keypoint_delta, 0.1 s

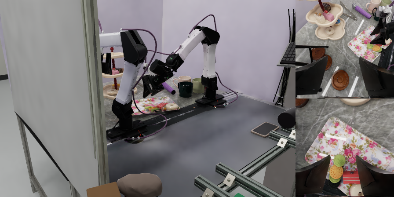R 1 496 1351, -66 62 42, 61 12 78, 73. L -228 335 1265, 37 34 87, 92 0 -39, 85. Camera 583, 0 36 93, 100 0 0

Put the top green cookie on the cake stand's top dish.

R504501452540522568570498525 L500500500504500499496500502
